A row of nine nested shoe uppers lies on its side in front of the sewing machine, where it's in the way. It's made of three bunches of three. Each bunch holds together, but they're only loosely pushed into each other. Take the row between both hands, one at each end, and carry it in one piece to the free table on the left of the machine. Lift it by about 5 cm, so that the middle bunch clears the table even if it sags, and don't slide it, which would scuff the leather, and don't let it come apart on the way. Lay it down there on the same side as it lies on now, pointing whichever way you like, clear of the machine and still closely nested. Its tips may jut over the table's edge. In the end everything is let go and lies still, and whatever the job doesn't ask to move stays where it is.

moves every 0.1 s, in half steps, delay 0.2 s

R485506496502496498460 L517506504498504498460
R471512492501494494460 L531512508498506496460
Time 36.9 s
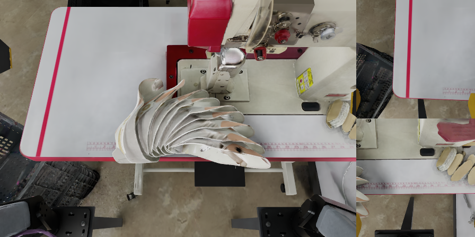C568 R587598297503590544600498497093 L412598320502588548600498499093

R448522484504488487471 L556524513495512495467
R439522479508488483491 L571532519493514493486
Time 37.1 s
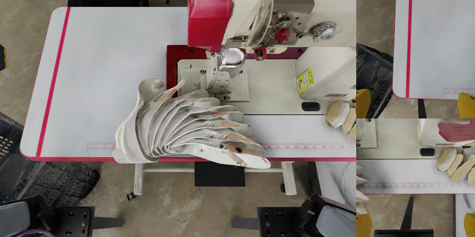C568 R586598297503590544600497499065 L413598320503588548600498498064

R456516483508494485495 L559524519495510493493
R464516486510498483500 L559526523497508492500
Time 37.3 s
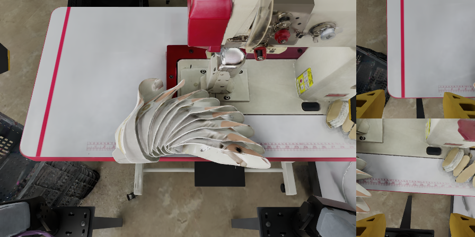C568 R578601295502590544599493511046 L420601320507589545600496492041

R462522489512498480500 L563530524497508490500
R467520490510498483500 L557526521497508492500
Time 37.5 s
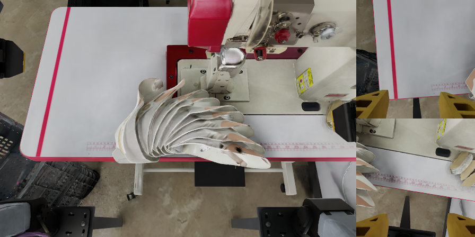C568 R574602293503588547598489515046 L424603321510590543599494489041

R468520490512500482500 L559528523495508491500
R468518490515502478500 L563530524495510491500
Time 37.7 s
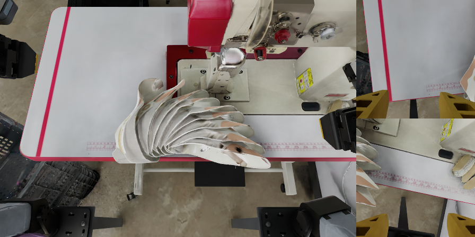C568 R567605291502588548595484525046 L430606322514590541598492484041

R473516491514500482500 L557526519495510491500
R477518491516502480500 L563530520495512489500
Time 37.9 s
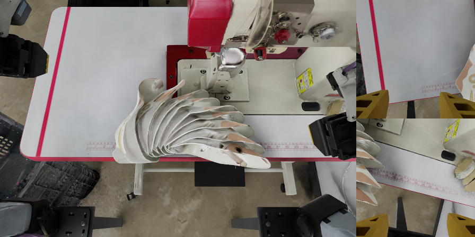C568 R564607290504587550593479529046 L433608324515591539598491482041

R478522489515502476500 L569532522494512487500
R480522488511498476500 L559526517497512488500
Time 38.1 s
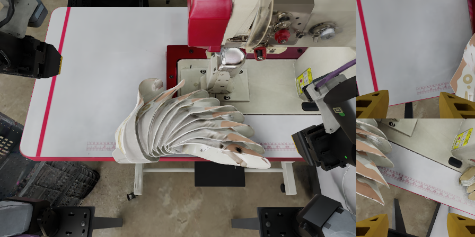C568 R560608289505585553592475531046 L437610325518591537597490479041

R482526488511498472500 L565530518494514487500
R484526488514496470500 L569532518494514485500
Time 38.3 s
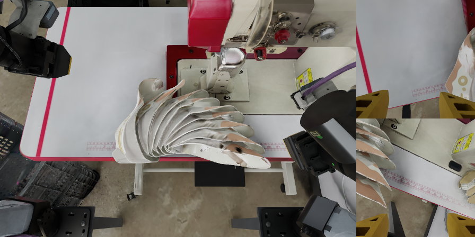C568 R554611287504583555587470538046 L442613326521591535596488475041

R471530477516482464500 L581540520492518485500
R469532480515480462500 L587548519490520483500
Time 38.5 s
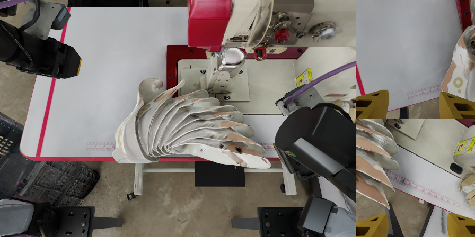C568 R551613286506582557585466540046 L446615327524591533595486472041

R474530483517480460500 L583548520490522483500
R478526485519478461500 L581546518490522481500
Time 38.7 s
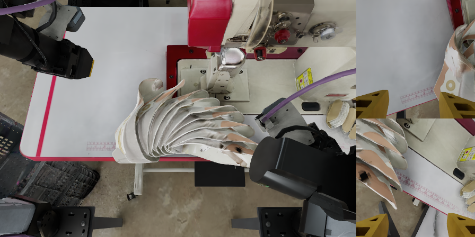C568 R545616283508580559578458547046 L452619328527592529593483467041

R480526482521474459500 L579544516492522481500
R482522484521474461500 L576544513492522483500
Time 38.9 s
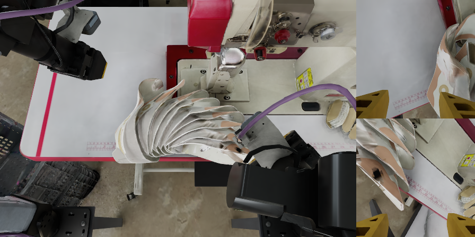C568 R541620281511578562570450551046 L457623330531592525591479463041

R495510495518482469500 L557530507494518487500
R498508498517484472500 L551528508494518487500
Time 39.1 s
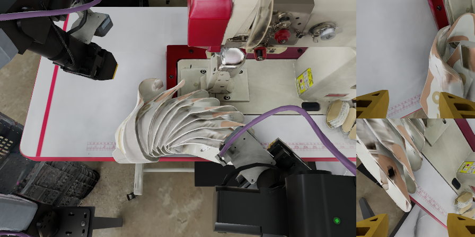C568 R537623278511575565560443556046 L462627331535591521588475460041

R498504498517482474500 L547526506494518487500
R498506496517482474500 L543526503495518489500
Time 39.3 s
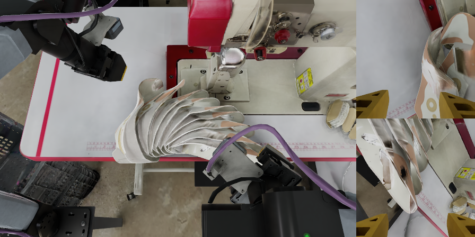C568 R536624278512573567555439557046 L466629332538591519586473458041

R498508498515482474500 L542526501495518489500
R500504500515484476500 L538520499495516491500
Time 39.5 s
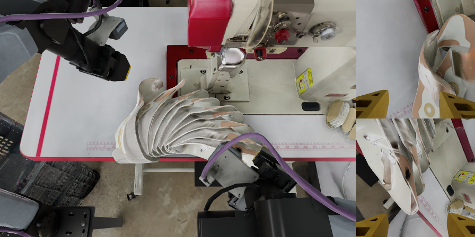C568 R534626276512571569549435558046 L468631333540590517585471456041

R498502500513486478500 L534520498495514491500
R502500502514488480500 L528516497495512493500
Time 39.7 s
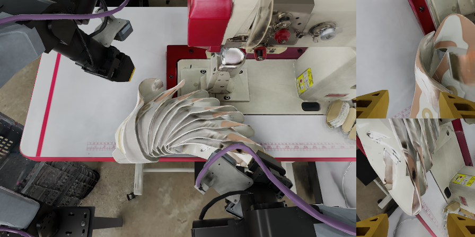C568 R534627276512570570546433559046 L469632333541590516583469454041

R504498503512488482500 L526514497495512493500
R505498505512488480500 L526514497495512493500
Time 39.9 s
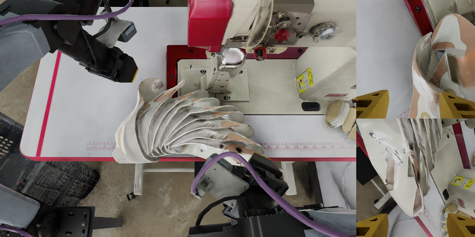C568 R532628275512569572542431559046 L471634333543589514582468452041

R502498504512486480500 L528518497493512493500
R502500504514486480500 L528516497495512493500
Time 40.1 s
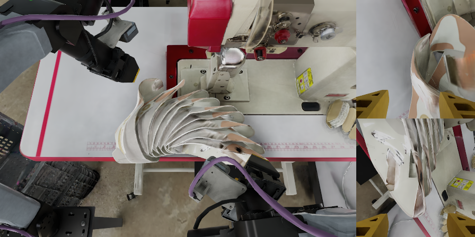C568 R532628274511568572540430560046 L472634333544589513581467452041

R504498503512486480500 L526512495495512493500
R509496507512490482500 L522506495497510492500
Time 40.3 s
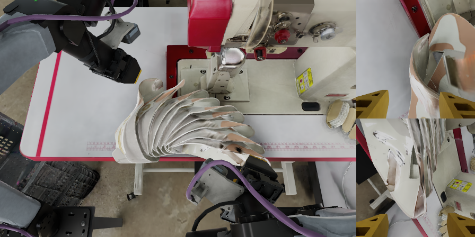C568 R531629274511567573537429560046 L473636333544589511580466451041

R509494509510494485500 L518504496497508494500
R511492509510494487500 L517504494497508494500
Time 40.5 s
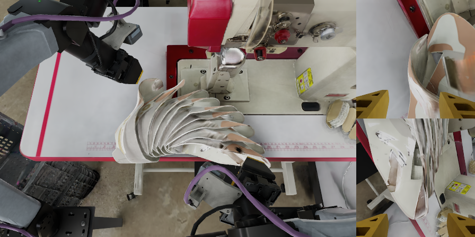C568 R531629273511567574534428560046 L474636334545589511580466450041

R511492509510494487500 L515504494495508495500
R511492509510496487500 L515504494495508495500
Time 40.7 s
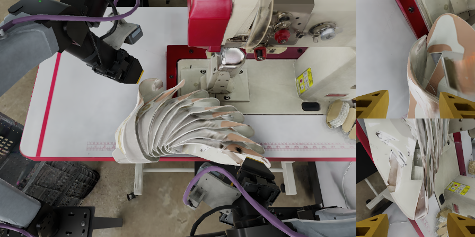C568 R531629273511567574534428560046 L474636334545589511579466450041

R513492506509496489500 L513504494498506496500
R513494506507498489500 L508498497
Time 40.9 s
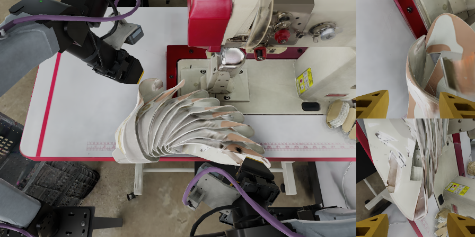C568 R530629274511565575533427559046 L475637333546588509578464449041

R513494504503498492500 L504494498
R510494503 L500494500
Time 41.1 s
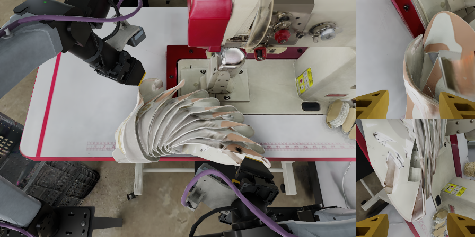C568 R531629274511564576531425558046 L475637333547588508577463448041

R508498501 L500496502
R504498501 L498496502
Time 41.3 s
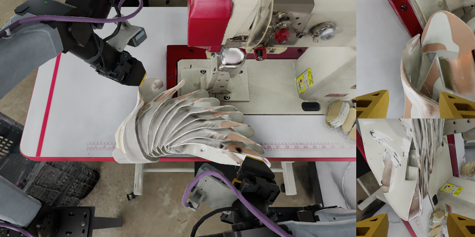C568 R531629274512563577529424558046 L476637333547588508577463448041

L498496502
L498496502
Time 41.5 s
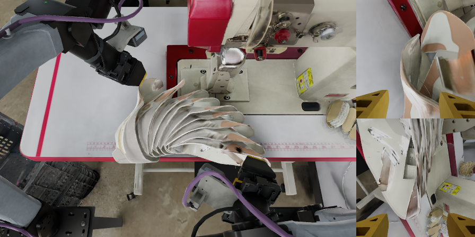C568 R532628274513563577528423558046 L476637333547588507577463448041

L500496502
L498496502
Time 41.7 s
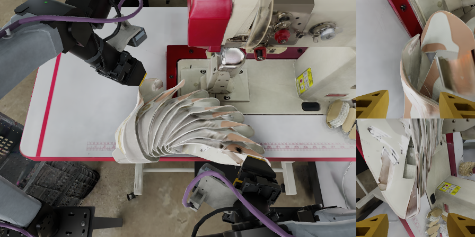C568 R532628274513563577527423558046 L476637333547588507577463448041

L498496502
L498496502
L500496502
L500496502
L500496502
L500496502
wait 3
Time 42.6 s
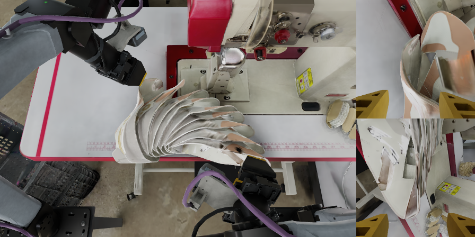C568 R532628274512563577527423558046 L476637333548588508577463448041

hold
hold
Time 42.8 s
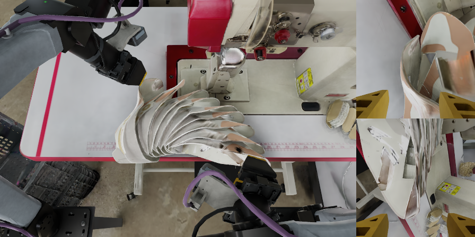C568 R532628274512563577528423558046 L476637333548588508577463447041

R503510512 L502512504
R507520523 L505524509
R511536541500502502500 L510544513
R506540546 L512562515
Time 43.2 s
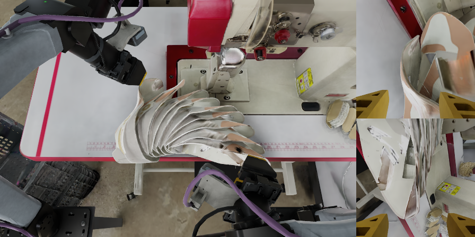C568 R533629276513563576527424558046 L476637333548587509577463447041

R495532537503498506500 L511568509494500503500
R486526532503494508500 L508574501493500505500
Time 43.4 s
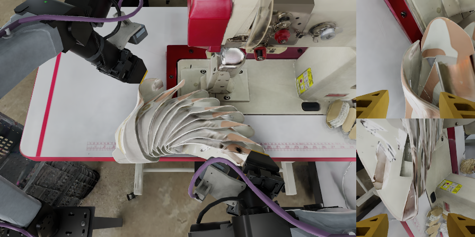C568 R535632278515563576528424558046 L477637335549587510576464446041

R484524530505494507500 L506568497492498503500
R488524532505496505500 L503564496492498503500
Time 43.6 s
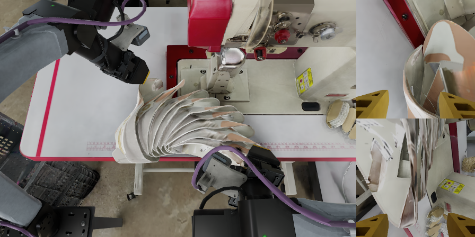C568 R536634281515564575528424559046 L478641336549587510576464446041

R487520528505496505500 L503562496492498503500
R485516524505496507500 L503558496493498505500
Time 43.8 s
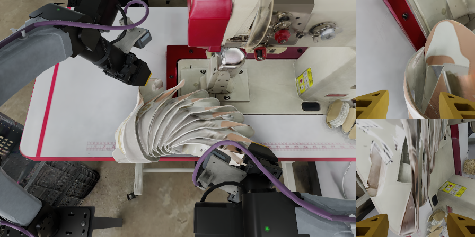C568 R537637284516564575528424559046 L478643336549587510576463446041

R484510518505496507500 L501550492493498505500
R486508516505496507500 L501550490493498505500
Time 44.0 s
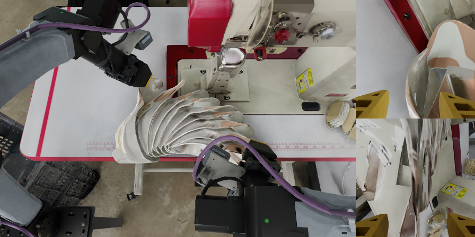C568 R537638285515564575528424559046 L479646337549587510576463446041

R488508518505498505500 L499552490493498505500
R490510519505498505500 L497556490493498505500
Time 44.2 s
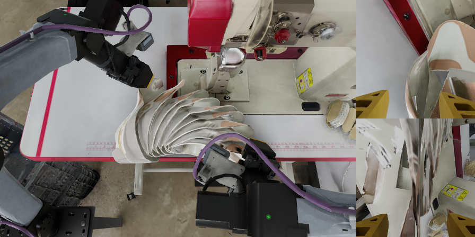C568 R537639286514564576527424559046 L479646337549587510576463446041

R490510519505500505500 L497556490493498505500
R488508514505498507500 L497550488493498505500
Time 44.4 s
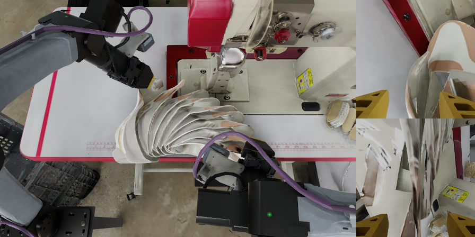C568 R537639287515564575527424559046 L479648337549587510576463446041

R487504510505498507500 L497542488493498505500
R487500508505500507500 L497538488493498505500
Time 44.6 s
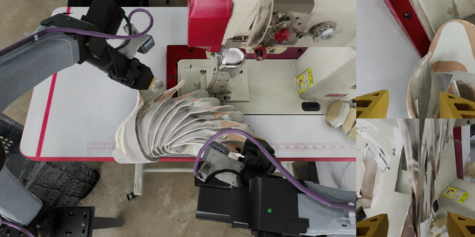C568 R537640288515564575527424559046 L479649337549586510576463446041

R489500507505500505500 L495538489493498505500
R489500507505500505500 L494538487491498505500
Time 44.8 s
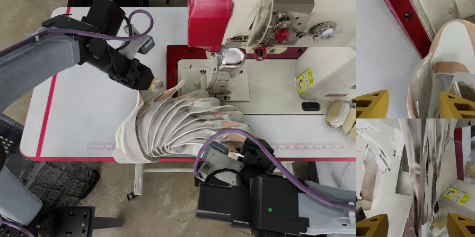C568 R537640288514564576527424559046 L480649337549586511576463446041

R489500507505500505500 L494538487491498505500
R493500505505500505500 L495534489493498505500
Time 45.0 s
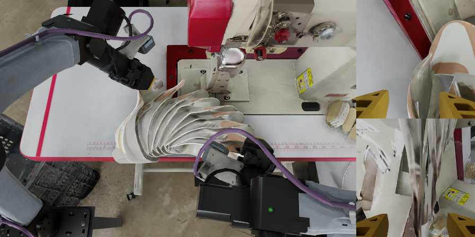C568 R537640288513564576527424559046 L480650337549586511576463446041

R495500505 L497520492495500505500
L498508498
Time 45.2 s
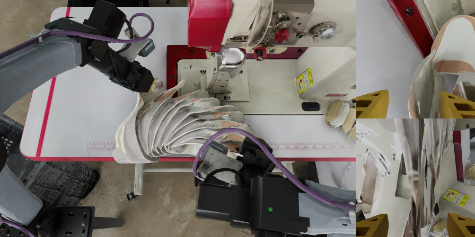C568 R536640288512563576528424558046 L479653336548587508577463448041

hold
hold
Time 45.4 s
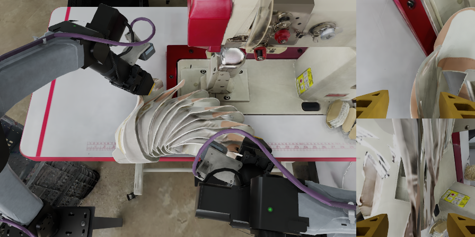C568 R536640289512563577529424558046 L479654335547588507577463448041

L500496502
L500496502
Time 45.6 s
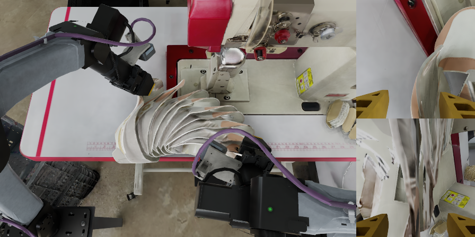C568 R536640289512563577529424558046 L479654335547588507577463448041

L500496502
L500496502
L500496502
L500496502
L500494502
L500494502
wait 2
